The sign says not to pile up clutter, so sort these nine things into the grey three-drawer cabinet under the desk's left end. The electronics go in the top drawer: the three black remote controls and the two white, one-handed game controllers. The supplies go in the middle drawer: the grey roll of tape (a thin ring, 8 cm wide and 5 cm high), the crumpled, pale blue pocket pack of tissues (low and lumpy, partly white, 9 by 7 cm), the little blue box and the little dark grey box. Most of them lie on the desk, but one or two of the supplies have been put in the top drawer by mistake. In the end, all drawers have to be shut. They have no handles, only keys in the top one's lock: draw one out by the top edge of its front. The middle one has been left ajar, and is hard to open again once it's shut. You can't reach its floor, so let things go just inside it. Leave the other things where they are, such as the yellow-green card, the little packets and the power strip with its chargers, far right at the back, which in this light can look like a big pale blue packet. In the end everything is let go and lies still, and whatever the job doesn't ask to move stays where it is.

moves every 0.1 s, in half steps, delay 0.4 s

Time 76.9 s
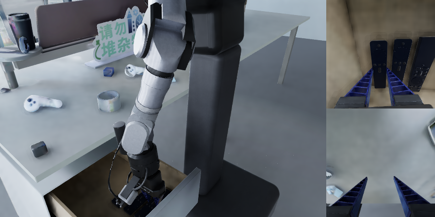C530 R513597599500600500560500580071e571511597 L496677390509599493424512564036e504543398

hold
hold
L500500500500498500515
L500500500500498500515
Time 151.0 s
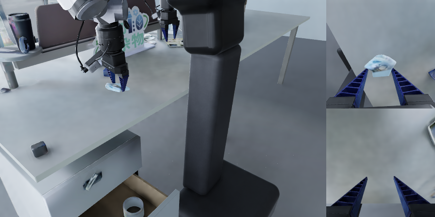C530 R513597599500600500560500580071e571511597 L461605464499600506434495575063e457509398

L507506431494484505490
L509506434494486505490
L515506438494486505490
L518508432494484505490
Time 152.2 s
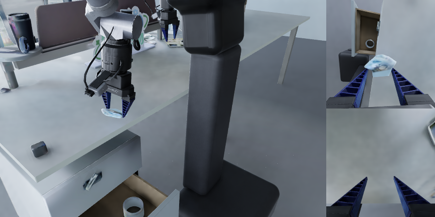C530 R513597599500600500560500580071e571511597 L465610425487599493414492550063e466486388

L521528443495486504490
L524528446494488502490
L521540458496494501490
L522556467
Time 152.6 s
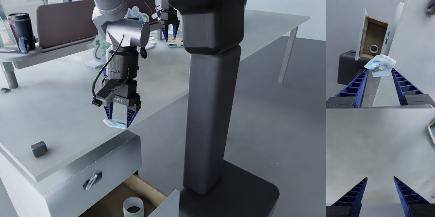C530 R513597599500600500560500580071e571511597 L469612412485598488409491540063e474486384

L517552474e549546487
L516556485e547554491
L513564494
L511560501
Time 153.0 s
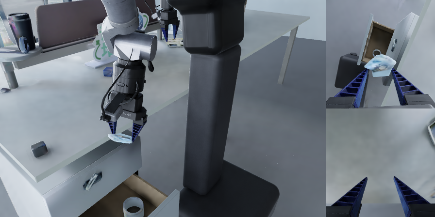C530 R513597599500600500560500580071e571511597 L473620403484597484407491535063e483492380

L509560505
L510568510
L510562510
L510560510
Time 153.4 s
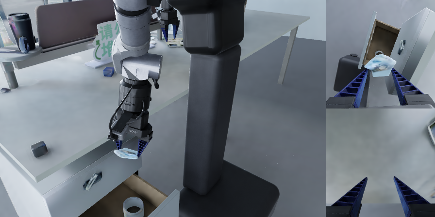C530 R513597599500600500560500580071e571511597 L477632400485597483407491535063e492504379

L510566510
L510560510e530556522
L509560508e531556527
L509566508
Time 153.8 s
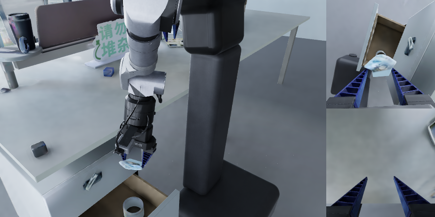C530 R513597599500600500560500580071e571511597 L480646402484597483407491535063e498518382

L506560511
L509562508
L509568508
L508560507
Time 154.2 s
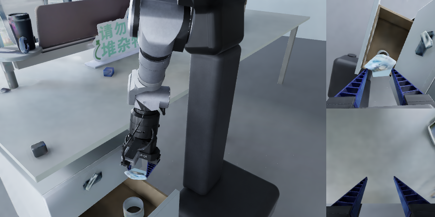C530 R513597599500600500560500580071e571511597 L483659404484597484407491534063e503529387

L505560503
L502564503
L502560503
L499534498
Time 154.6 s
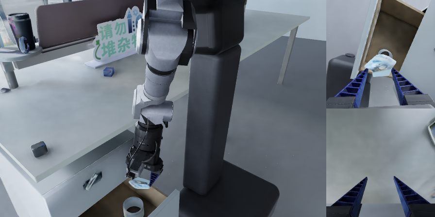C530 R513597599500600500560500580071e571511597 L485672406485597484407491534063e505540395

L499526498
L499530498
L497530502
L495524497
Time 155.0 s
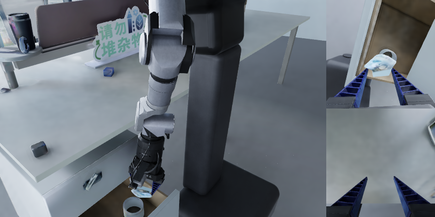C530 R513597599500600500560500580071e571511597 L486682407485597484407491535063e505548404

L495518497
L496514498
L494512499
L496512501
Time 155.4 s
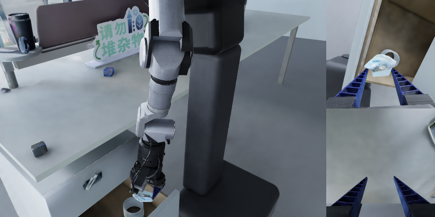C530 R513597599500600500560500580071e571511597 L487688407485597484407491535063e505552410

L496512501
L497512500
L496508501
L496502498
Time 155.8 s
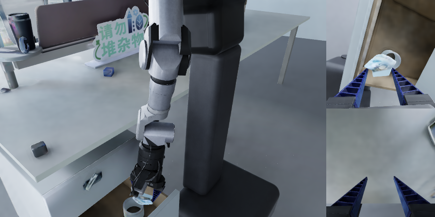C530 R513597599500600500560500580071e571511597 L487691407485597484407491535063e504555416

L494500499
hold
hold
hold
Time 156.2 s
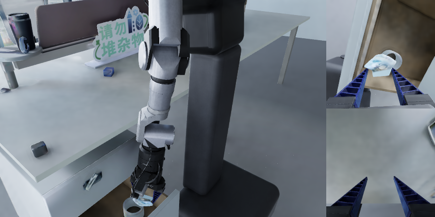C530 R513597599500600500560500580071e571511597 L487693407485597483407491535063e503557420

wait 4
L500500500500500500524
L500500500500500500524
L500500500500500500520
hold
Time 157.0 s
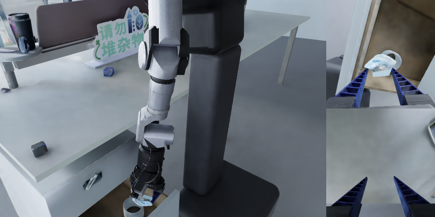C530 R513597599500600500560500580071e571511597 L486693407485597483407491535063e503557420

hold
hold
hold
L492470496500498503500
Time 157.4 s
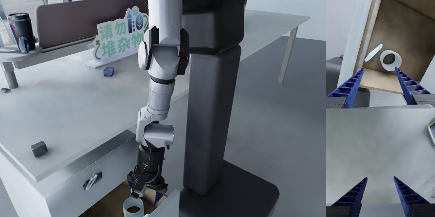C530 R513597599500600500560500580071e571511597 L486693407485597483407491535085e503557420

L499452498500496500500
L510420500500498497500
L505402506498484497500
L496392498492470499500
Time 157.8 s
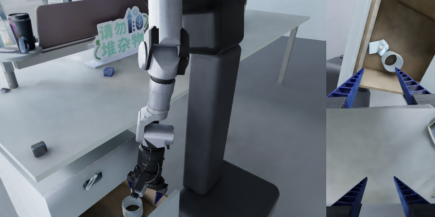C530 R513597599500600500560500580071e571511597 L485691407483597483406490533085e504554415

L488394501492464499500
L483394495492464499500e517446454
L479396489492464499500e516450462
L480396488490464497500
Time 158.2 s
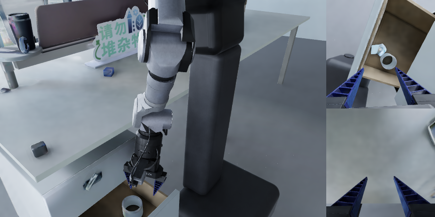C530 R513597599500600500560500580071e571511597 L485672404487596476403493522085e505542398

L476394486490464497500
L477394487490464497500
L476394486489466496500
L474394487491466495500e494466482
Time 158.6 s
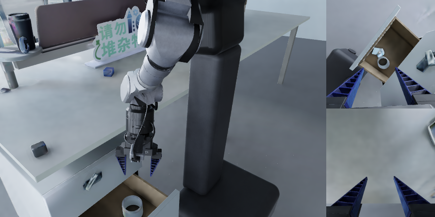C530 R513597599500600500560500580071e571511597 L481651401497594467400495495085e506531389

L463398486491464495500e489474489
L455404485491464495500
L435418485492466496500
L425430488493468495500
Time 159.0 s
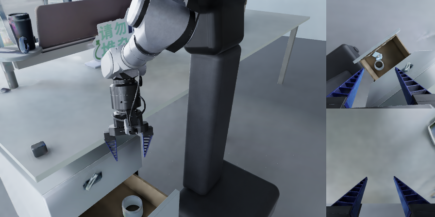C530 R513597599500600500560500580071e571511597 L477629398511591461405498469085e502523384

L420452489495476497500
L423468492496482498500e421476509
L437478494498486497500e423466509
L436480489496494498500
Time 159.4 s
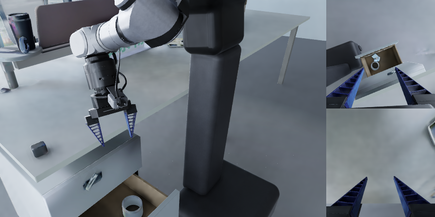C530 R513597599500600500560500580071e571511597 L469613396524588460415500448085e495520383

L435484492
L438486495
L437488494e445472518
L434490494e442470523
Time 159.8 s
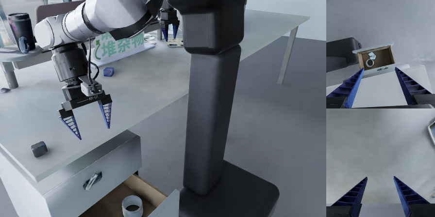C530 R513597599500600500560500580071e571511597 L454607395531587462422501438085e481516385

L435490488
L437496494
L434496494
L439498494e458496533
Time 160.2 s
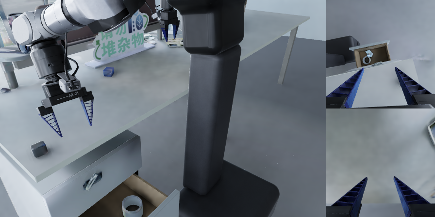C530 R513597599500600500560500580071e571511597 L439603393531587461422500438085e470514390

L465498494e470488521
L471498495
L471500495
L470500498
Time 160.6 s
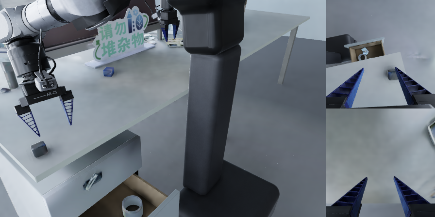C530 R513597599500600500560500580071e571511597 L426603393531587462422501437085e461514396

L478502497
L483502498
L489500499e487492510
L490500497e489488509
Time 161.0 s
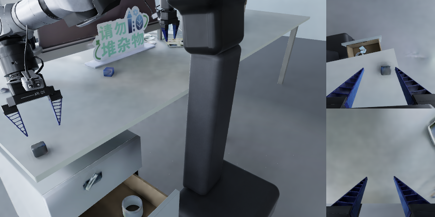C530 R513597599500600500560500580071e571511597 L420602392531587461422500437085e457514400

L488498494
L490500497
L489502499
L493502498
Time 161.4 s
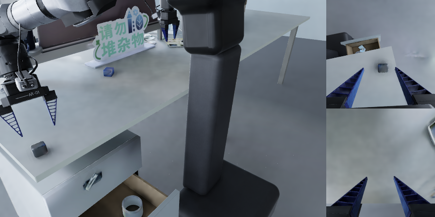C530 R513597599500600500560500580071e571511597 L416602392531587461422500437085e454514404

hold
hold
hold
hold
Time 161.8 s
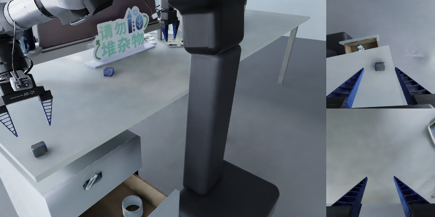C530 R513597599500600500560500580071e571511597 L414602392531587462422500437085e452514405

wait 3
L501528502500502500487
L503552500500502500487
L504554502500502500492
L500528500
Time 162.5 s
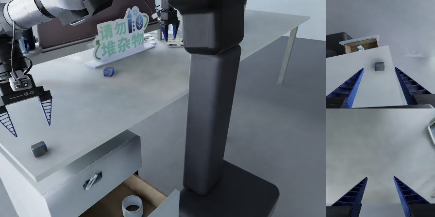C530 R513597599500600500560500580071e571511597 L414602391531587461422500437085e452515406

L500522500
L499526498
L500528500
L498520501
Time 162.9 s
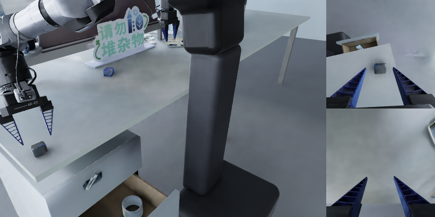C530 R513597599500600500560500580071e571511597 L415611392531587461421500439073e452520410

L500516500
L500514500
L500512500
L498512501500502500500
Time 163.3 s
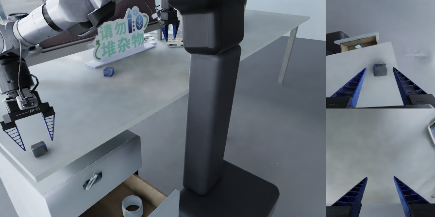C530 R513597599500600500560500580071e571511597 L415616391531587460421500439073e451523412

L500512500
L500510500
L499506498
hold
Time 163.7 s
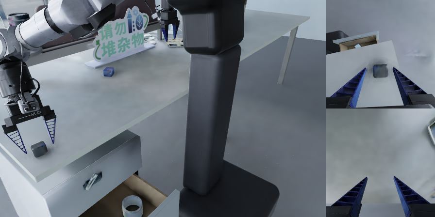C530 R513597599500600500560500580071e571511597 L415618391531586460421500439073e451524414

hold
hold
L498500501501500502460
L498500501500500500460
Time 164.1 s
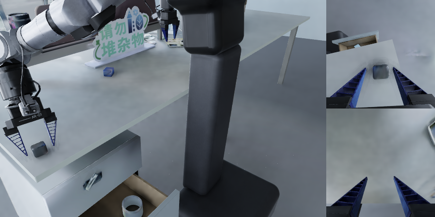C530 R513597599500600500560500580071e571511597 L415620391531586460421500439073e451525415

L500498500500500500460
L500500500500500500460
L502500499500500500463
L500500500500500500463
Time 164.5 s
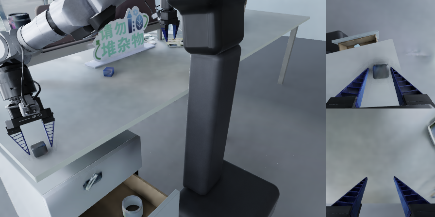C530 R513597599500600500560500580071e571511597 L415620391530587460420500439041e451525415

L501500502500500500463
hold
hold
hold
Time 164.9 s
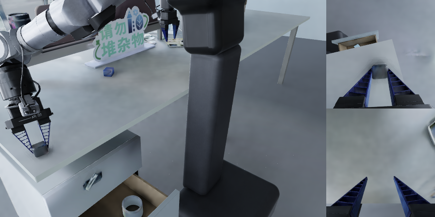C530 R513597599500600500560500580071e571511597 L415620391530586460420500440038e451525415

hold
L506452501
L513404500
L539410498
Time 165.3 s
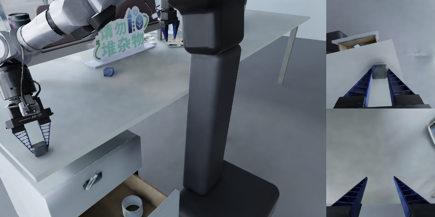C530 R513597599500600500560500580071e571511597 L415620391530586460420500440038e451524414

L572442504
L585474502
L575490502
L568500505
L567502504
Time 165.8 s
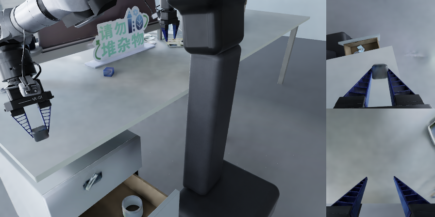C530 R513597599500600500560500580071e571511597 L421605392530587461421500438038e455514402

L569506504
L567508501
L565510502
L567512504
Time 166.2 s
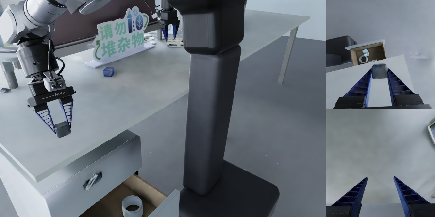C530 R513597599500600500560500580071e571511597 L437603393530587460421500439038e463504392

L564514503
L564518503501500502490
L568524505504498505490
L565522505
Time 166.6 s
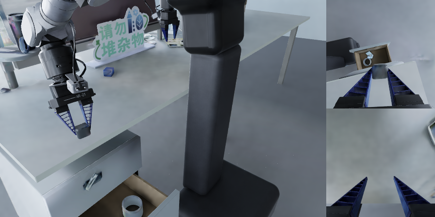C530 R513597599500600500560500580071e571511597 L451606394530587460421500439038e468501387

L561530506504498505490
L557540508505496509490
L559538510505496509490
L550544512505496509490
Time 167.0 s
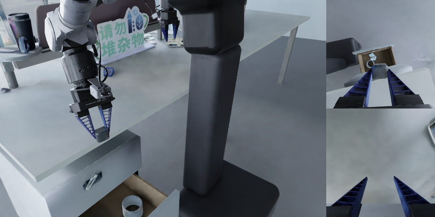C530 R513597599500600500560500580071e571511597 L464610395529588462421499438038e474501384

L545556513505496509490
L540554512505496506490
L530558512505496509490
L523564513503496510490e553558506
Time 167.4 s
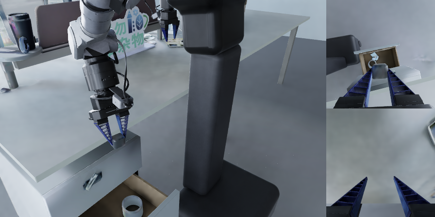C530 R513597599500600500560500580071e571511597 L472617396523590464423495437038e481504382

L524562514503496508490e550556509
L520562512505496509490
L520566512505496509490
L523562513503494508490
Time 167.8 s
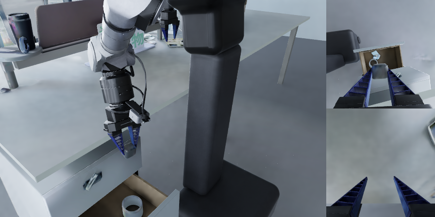C530 R513597599500600500560500580071e571511597 L480630399517593468425491434038e491514382

L520562512503496510490
L520568512503496510490
L523562513503496508490
L519562511503496510490e546544533
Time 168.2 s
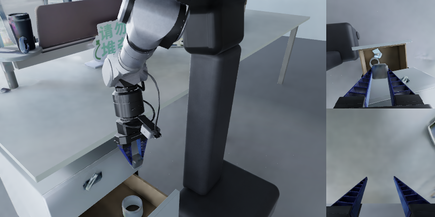C530 R513597599500600500560500580071e571511597 L484643401512595471428489431038e500524385

L521566511503496510490e551546539
L521562511502496509490
L515562509502498509490
L519568511503496510490
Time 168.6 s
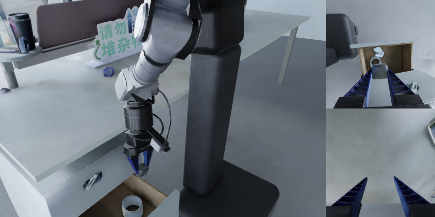C530 R513597599500600500560500580071e571511597 L487654404507596474431485429038e507532389

L520562510502496509490
L519564508502498509490
L511566507503498510490
L511560504502496509490
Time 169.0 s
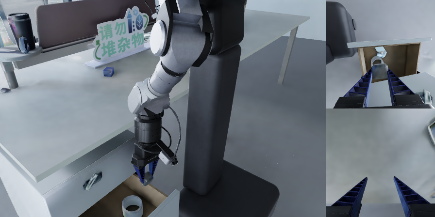C530 R513597599500600500560500580071e571511597 L490667406500597476434482427038e514540397

L506536498
L504530499
L500532500
L500532503
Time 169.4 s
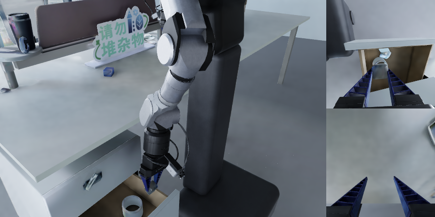C530 R513597599500600500560500580071e571511597 L494680408493597478437479425038e517548407

L500526500500500503490
L500520500
L503516500
L498514501
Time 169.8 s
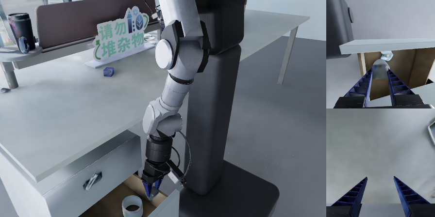C530 R513597599500600500560500580071e571511597 L494687408492597478438478425038e516553414

L500512503
L501512502
L500512500
L500510503
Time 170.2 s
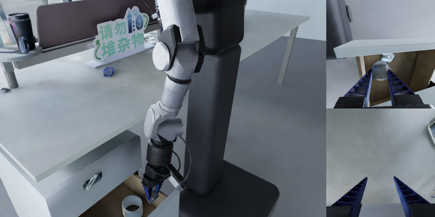C530 R513597599500600500560500580071e571511597 L494691408491597478438477425038e514556419

L500506503
hold
hold
hold
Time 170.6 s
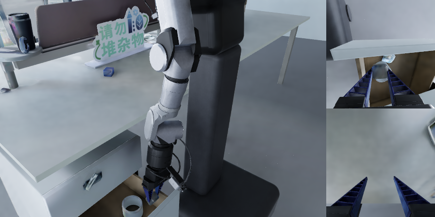C530 R513597599500600500560500580071e571511597 L494693408491597478438477425038e511558424

hold
L500500503500500500524
L500500500500500500524
L500500500500500500521
